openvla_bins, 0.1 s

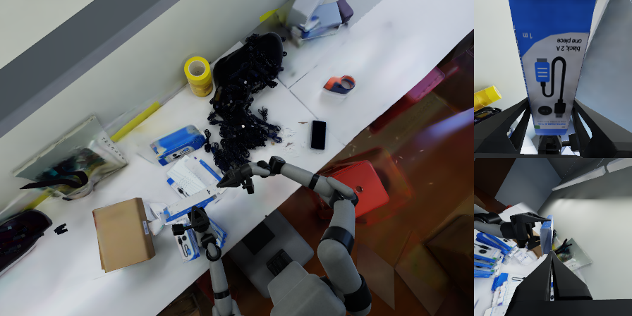R -66 105 972, -87 45 -20, -28 -79 -55, 0. L -168 170 954, -21 -81 -55, 40 45 -80, 61. Camera 1295, 0 -15 -99

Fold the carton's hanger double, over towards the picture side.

126 128 126 128 128 128 0 128 128 128 128 128 128 130
